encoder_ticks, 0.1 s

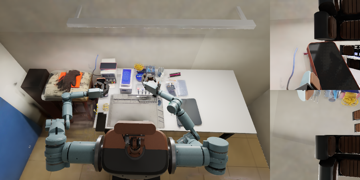R joints 133 -100 55 78 39 -37 62, 593 -129 240, 85 -52 1, -50 -82 -27, 100, tips -76 -56 119, -102 -167 115, -80 -183 111, -14 -81 61, 5 -92 52. L joints -126 -65 -88 36 -102 -94 21, 594 307 146, 99 16 -3, 17 -96 21, 62, tips -70 70 109, -89 155 115, -57 146 113, -12 82 61, 8 92 53. Camera -177 -11 1271, 54 2 -84, 3 -100 -1
3561,908,2675,2935,2489,1622,2754,100,-76,-56,119,-102,-167,115,-80,-183,111,-14,-81,61,5,-92,52,610,1311,1047,2453,892,983,2290,62,-70,70,109,-89,155,115,-57,146,113,-12,82,61,8,92,53

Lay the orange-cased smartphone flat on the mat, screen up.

3561,908,2675,2935,2489,1622,2754,103,-76,-56,119,-102,-167,116,-80,-183,111,-14,-82,62,5,-92,53,641,1321,1042,2540,878,1002,2234,59,-71,70,109,-89,155,115,-57,145,113,-12,82,61,8,92,53
